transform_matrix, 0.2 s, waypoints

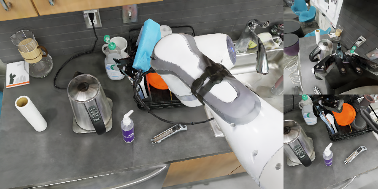R 555 214 353, 47 69 -55, 87 -45 18, 17. Camera 79 264 977, 49 -11 -86, -23 -97 0
matrix: 0.129 0.874 0.469 0.555 0.564 -0.453 0.690 0.214 0.816 0.176 -0.551 0.353; gripper: 0.017

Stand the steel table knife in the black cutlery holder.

matrix: 0.116 0.876 0.468 0.555 0.573 -0.444 0.689 0.204 0.812 0.188 -0.553 0.307; gripper: 0.000
